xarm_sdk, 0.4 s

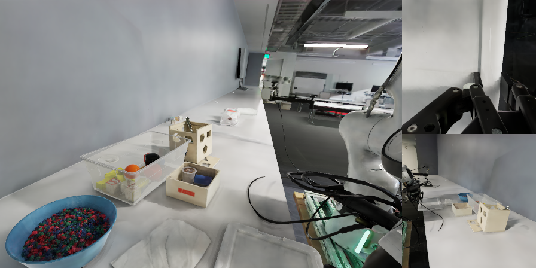R 181 368 21, 33 -1 -95, -94 6 -33, 28. Camera 347 609 362, 24 -93 -29, -96 -27 8
arm.set_servo_cartesian([181.1, 368.3, 20.6, -161.0, 0.6, -93.6])
arm.set_gripper_position(272)

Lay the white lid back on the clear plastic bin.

arm.set_servo_cartesian([211.7, 350.0, 104.3, -158.4, -0.4, -93.2])
arm.set_gripper_position(0)
